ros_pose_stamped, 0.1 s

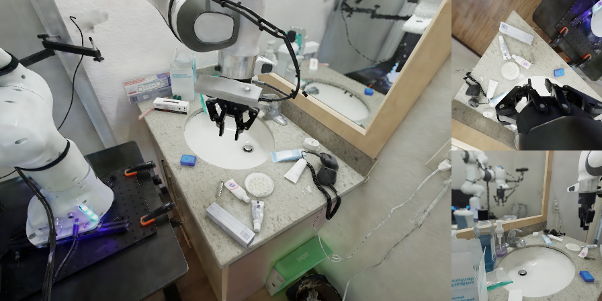R 417 -125 183, -11 -5 -99, -63 77 3, 41. Camera 167 -515 572, 37 61 -70, 86 -51 2
pose: {position: {x: 0.4170, y: -0.1247, z: 0.1829}, orientation: {x: 0.338, y: -0.939, z: 0.004, w: 0.058}}
gripper: {position: 0.0414}

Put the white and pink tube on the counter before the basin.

pose: {position: {x: 0.4155, y: -0.1365, z: 0.1570}, orientation: {x: 0.451, y: -0.892, z: 0.008, w: 0.043}}
gripper: {position: 0.0411}
